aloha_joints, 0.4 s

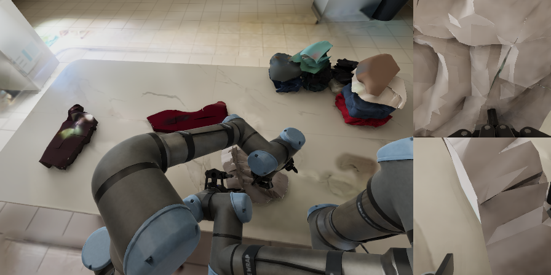R joints 0 -96 -127 -73 59 98, 273 -34 79, 50 -39 -77, -14 -92 37, 86. L joints -135 -118 -92 -75 93 13, 312 -132 66, -16 23 -96, -85 -53 2, 0. Camera 7 4 875, 54 11 -84, 13 -99 -4
[-2.352, -2.064, -1.614, -1.314, 1.616, 0.224, 0.00, -0.009, -1.678, -2.217, -1.275, 1.038, 1.715, 0.99]

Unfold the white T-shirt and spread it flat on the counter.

[-2.351, -2.073, -1.614, -1.306, 1.617, 0.224, 0.00, 0.001, -1.672, -2.205, -1.289, 1.043, 1.723, 1.00]
